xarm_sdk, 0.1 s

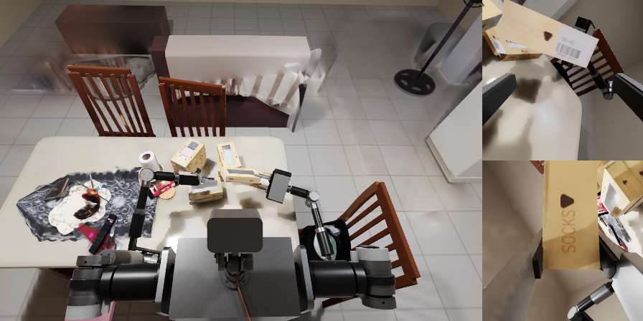R 517 -105 189, 34 94 0, -54 19 -82, 35. L 489 100 226, 5 -97 -25, -60 -23 76, 80. Camera -132 4 1282, 57 -3 -82, -2 -100 2
right.set_servo_cartesian([516.7, -105.0, 188.8, -89.8, 34.7, -19.5])
right.set_gripper_position(361)
left.set_servo_cartesian([489.4, 99.6, 225.6, 108.1, -36.5, -8.1])
left.set_gripper_position(827)

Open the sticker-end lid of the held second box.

right.set_servo_cartesian([516.7, -104.9, 188.6, -89.9, 34.7, -19.6])
right.set_gripper_position(336)
left.set_servo_cartesian([490.9, 85.3, 222.8, 108.2, -36.5, -8.4])
left.set_gripper_position(831)
